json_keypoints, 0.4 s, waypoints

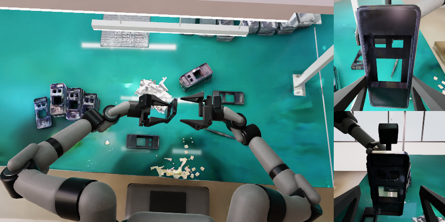R 392 -23 213, -3 98 18, 100 3 0, 75. L 387 34 182, 3 -98 -22, -100 -3 0, 54. Camera 76 19 1169, 31 1 -95, 7 -100 1
{"right": {"points": [395.4, -140.6, 191.6, 344.2, -24.0, 213.1, 439.3, -21.1, 213.0]}, "left": {"points": [383.6, 151.5, 208.1, 350.3, 33.3, 181.9, 424.3, 35.6, 182.2]}}

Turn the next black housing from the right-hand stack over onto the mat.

{"right": {"points": [402.2, -167.9, 189.0, 350.4, -50.0, 200.9, 446.8, -47.0, 200.9]}, "left": {"points": [385.2, 161.1, 212.7, 356.5, 46.0, 176.2, 420.2, 47.6, 176.7]}}
